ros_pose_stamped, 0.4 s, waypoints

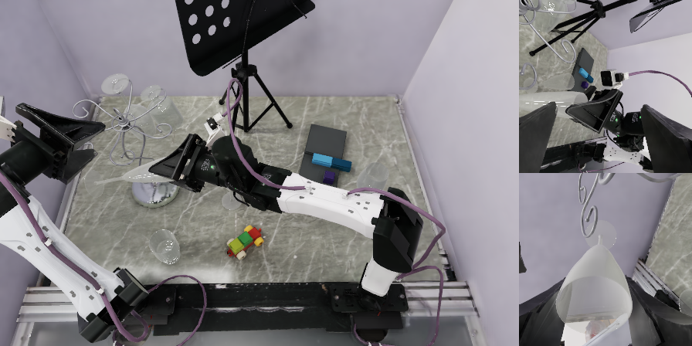R 213 195 330, 43 89 -17, 21 -28 -94, 53. L 196 297 464, 88 -40 -26, 3 -49 87, 89. Camera -180 5 966, 52 -3 -85, -2 -100 2
right_pose: {position: {x: 0.2135, y: 0.1953, z: 0.3304}, orientation: {x: -0.763, y: 0.050, z: -0.240, w: 0.598}}
right_gripper: {position: 0.0528}
left_pose: {position: {x: 0.1961, y: 0.2966, z: 0.4640}, orientation: {x: 0.746, y: 0.271, z: 0.435, w: 0.425}}
left_gripper: {position: 0.0890}

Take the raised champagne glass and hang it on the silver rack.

right_pose: {position: {x: 0.2299, y: 0.1433, z: 0.3523}, orientation: {x: -0.626, y: 0.157, z: -0.216, w: 0.733}}
right_gripper: {position: 0.0336}
left_pose: {position: {x: 0.1954, y: 0.2927, z: 0.4680}, orientation: {x: 0.738, y: 0.265, z: 0.422, w: 0.455}}
left_gripper: {position: 0.0902}
